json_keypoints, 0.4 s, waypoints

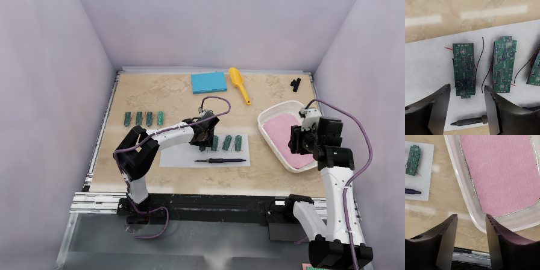R 229 -296 212, 68 13 -72, 19 -98 0, 39. L 298 62 46, 45 -7 -89, -10 -99 3, 46. Camera -163 24 977, 47 4 -88, 5 -100 -2
{"right": {"points": [147.4, -311.9, 298.4, 223.4, -267.2, 211.9, 234.5, -325.4, 211.8]}, "left": {"points": [244.6, 71.3, 153.1, 295.1, 29.4, 47.3, 301.7, 95.4, 45.1]}}

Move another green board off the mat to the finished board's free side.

{"right": {"points": [147.5, -311.9, 298.5, 223.5, -266.7, 212.0, 234.7, -325.9, 211.9]}, "left": {"points": [245.3, 68.2, 128.9, 289.3, 28.4, 18.4, 296.3, 101.3, 19.2]}}
